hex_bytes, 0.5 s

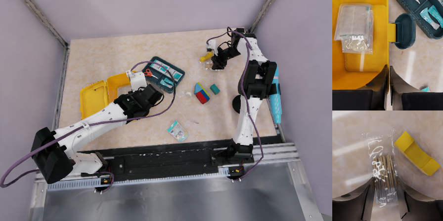R 257 822 570, -63 76 15, 23 0 97, 40. L -115 711 303, -14 72 68, 97 -4 23, 2. Camera 840, -1 94 34, 100 2 0

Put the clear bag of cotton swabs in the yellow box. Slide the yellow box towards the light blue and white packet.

8057FE804800800800FFF76D87B7BC80E8057FBFFF
